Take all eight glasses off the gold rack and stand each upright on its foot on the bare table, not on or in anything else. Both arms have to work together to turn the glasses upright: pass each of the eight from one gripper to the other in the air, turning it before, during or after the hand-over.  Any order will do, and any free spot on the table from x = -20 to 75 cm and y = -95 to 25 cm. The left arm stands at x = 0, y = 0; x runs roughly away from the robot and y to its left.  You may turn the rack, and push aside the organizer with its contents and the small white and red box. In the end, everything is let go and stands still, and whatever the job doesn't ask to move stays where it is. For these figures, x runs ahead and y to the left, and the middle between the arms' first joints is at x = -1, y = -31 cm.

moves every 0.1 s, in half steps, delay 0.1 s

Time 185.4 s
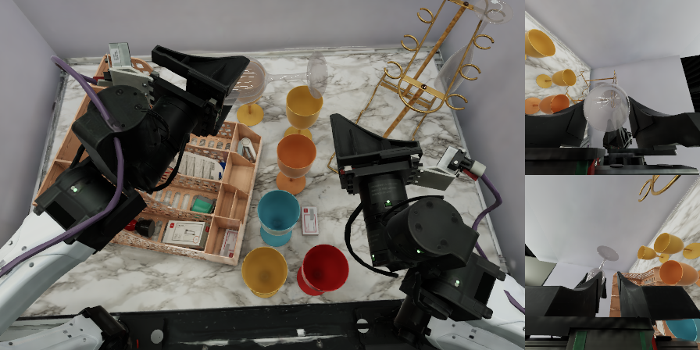C566 R532605316494496600526596506028 L492599332541510591527404498071

R556552514507490459500 L549530481507520541490
R553558519509490457500 L552528476507522541490
R549562520506488456500 L552528476509522541490
R546560523509486457500 L554528476509522541490
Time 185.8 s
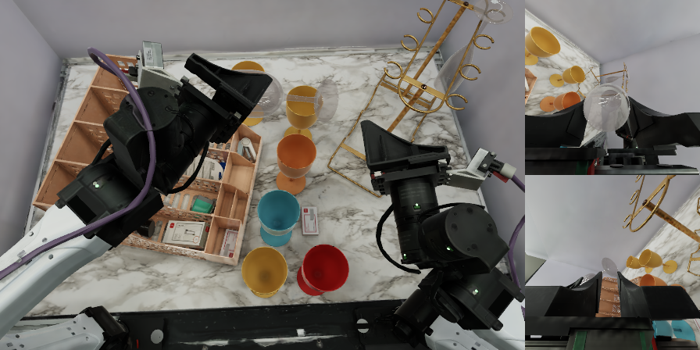C566 R545612318495492600540591509028 L499605330545516588543410494071

R546550524511484457500 L557532473509522541490
R544544525513482458500 L559534470507520541490
R543536525513482458500 L557532471509520539490
R541528528518482459500 L557532469509518541490
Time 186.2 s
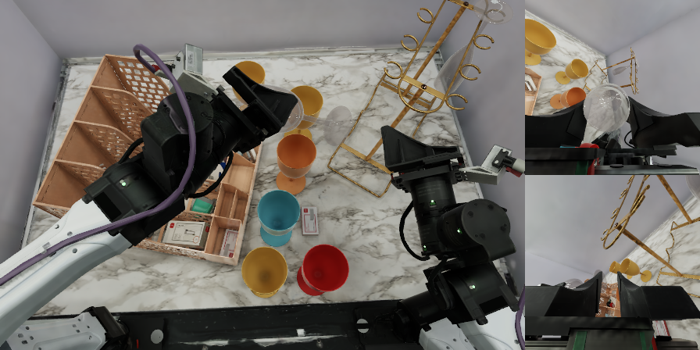C566 R557622323495493600556583509028 L508611327551522583556419486071

R541522530519482459500 L553534472509518541490
R544522533519484459500 L550532475509516541490
R549516538521486458500 L552534474509516541490
R552504540525488457500 L550536475509516541490
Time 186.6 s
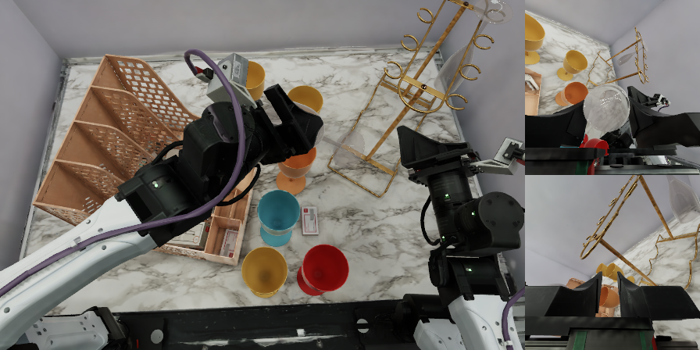C566 R568629328492491599568573512028 L517617323555528579567429478071

R552496540530488459500 L549536473509516541490
R554488541532492458500 L549538473509516541490
R559480542533494456500 L549538471510516543490
R559472542535498455500 L547538473509516541490
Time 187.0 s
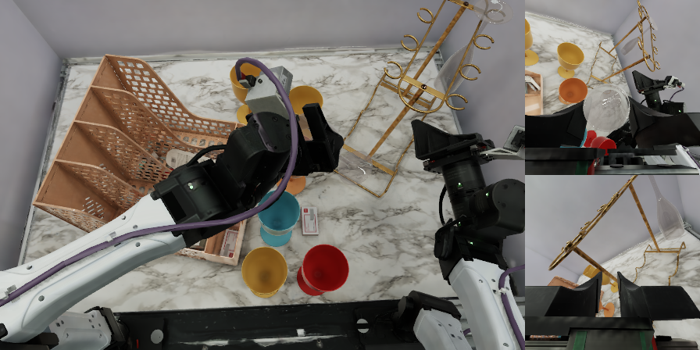C566 R578635336489489599577563515028 L526623320556535575576442470071

R563460545537500455500 L547540471509516541490
R567444551541502454500 L543540472510518543490
R569432554541504456500 L541540472509516541490
R572428558541506454500 L539538473510518543490
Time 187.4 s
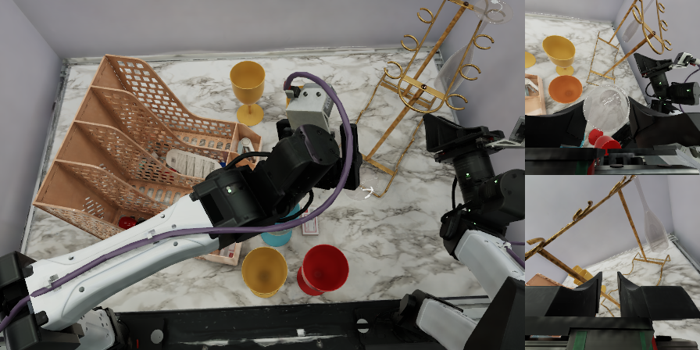C566 R588640343488485598584551519028 L535630316557541571581455462071

R570432558539508454500 L537540473508518543490
R570436558537510457500 L533540474508518543490
R569436560536514457500 L529542475508520543490
R567434563536516459500 L525546474508520543490
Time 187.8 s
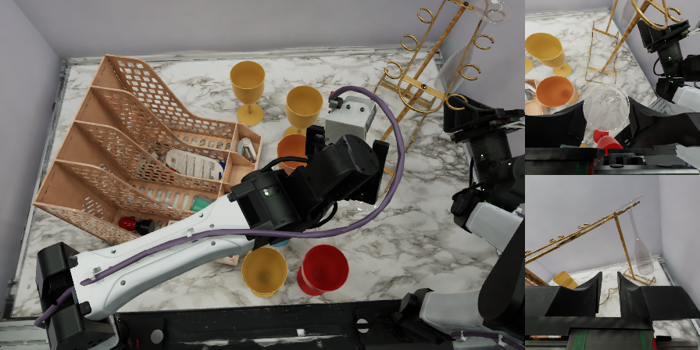C566 R597635353486474596591535522028 L544635313556548568583469453071

R565432563534516460500 L523544474508520543490
R560432569533518462500 L527554474508522545490
R557436573529518465500 L531564473507524548490
R546446557524518472500 L519556475505522542490
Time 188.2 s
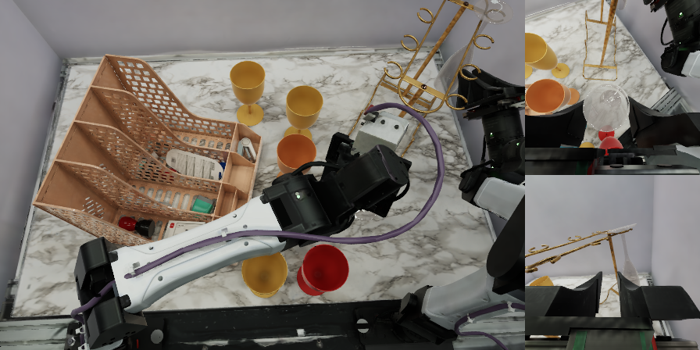C566 R604629363485465592596517522028 L550642310554554564582483445071

R534468552516514482500 L508564482504516536490
R520488545512510489500 L495562487504512528490
R512496546509506494500 L496554491504510520490
R511496541507504494500 L498550490503508516490
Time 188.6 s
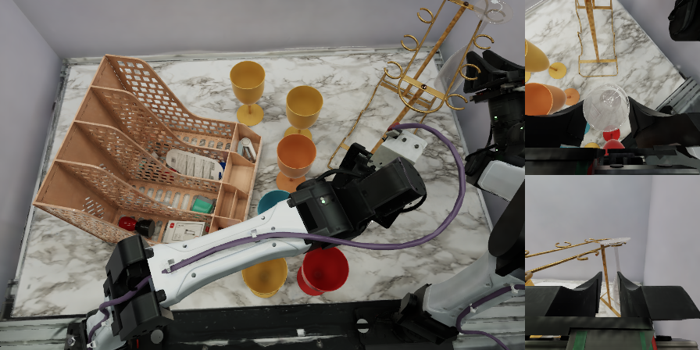C566 R607627370485461591598508520028 L554651309551560561579494439071

R514490526507506496500 L498552492503508514490
R518482515507508496500 L501546494503506512490
R517480511507508496500 L500542492502506510490
R516482509507508496500 L500536492502504508490
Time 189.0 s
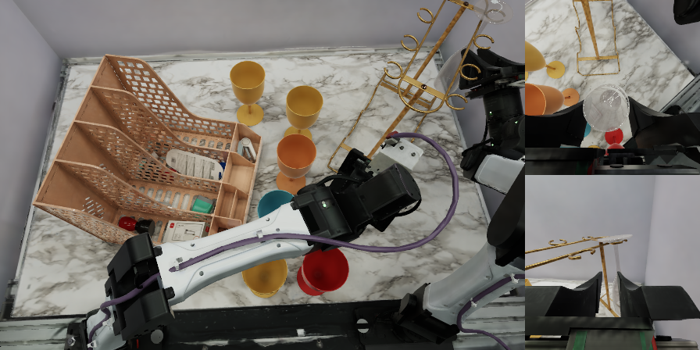C566 R607628373484461591597508521028 L554657309551561561578497438071

R516482509507508496500 L498534492502504508490
R516482509507508496500 L498532492502504508490
R514484509507506496500 L498530492502504508490
R510492506504504499500 L498530492502504510490
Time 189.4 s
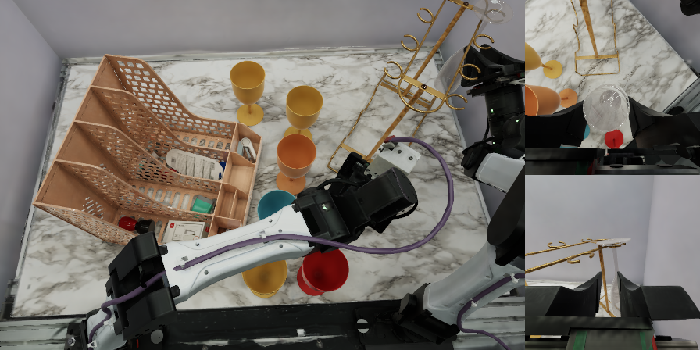C566 R608626374485459590598507520028 L554660309551561561578496438071

R507498503 L496528493500504510490
L496524493500504510490
L494520491500504510490
L494516491500504510490
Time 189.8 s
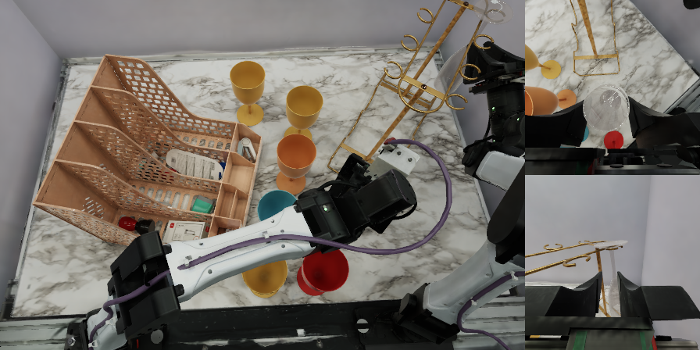C566 R609626375486458590598506518028 L555662309551561561578496438071

L492516492500504510490
L492516492500504510490
L492514492500504510490
L492514492500504508490
L492514492500502508490
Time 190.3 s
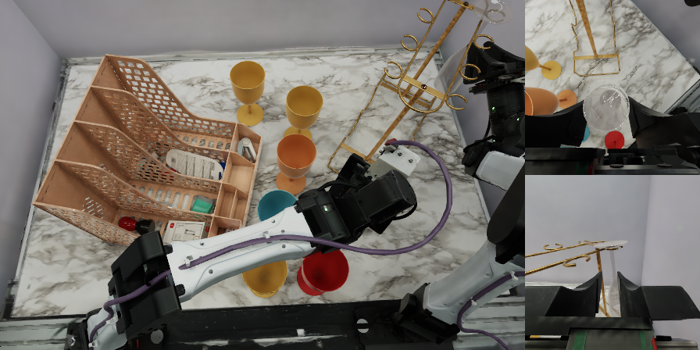C566 R609626375486458590598506518028 L555662309551561561578498437071

L492510493
L495506497
hold
hold
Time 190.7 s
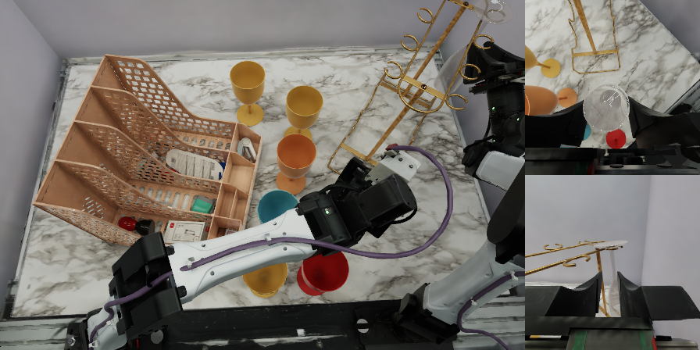C566 R609626375486458590598506518028 L554664308550563560577500436071

L498498502
L501496504
L501496504
L500496502
L500496502
L500494502
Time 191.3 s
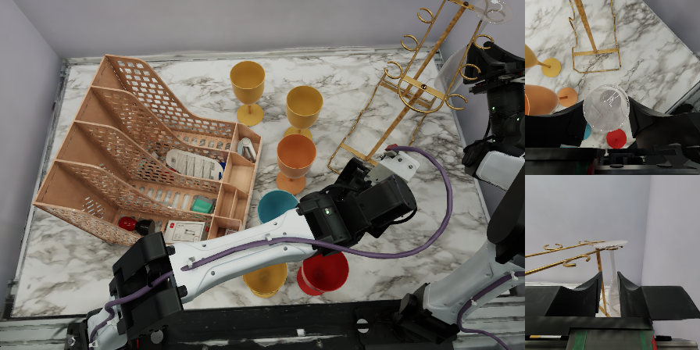C566 R609626375486458590598506518028 L554664308549563560577501436071

L502494502
L502494502
R503500514502500498500 L502500502
R506498525503498497500 L502506502
R506500525 L502506502
R502506526 L502512502
R497510523500496500500 L502516502
R494506526 L502518502
